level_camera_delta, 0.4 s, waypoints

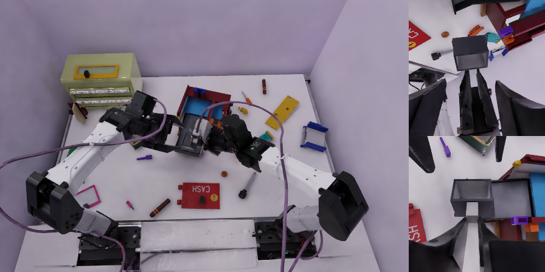R -5 778 435, -79 48 39, 28 -27 92, 14. L -79 743 436, 47 83 29, 22 -43 88, 67. Camera 958, 1 86 51, 100 -1 0

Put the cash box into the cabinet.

R540510480493493506486 L498502504522516510520
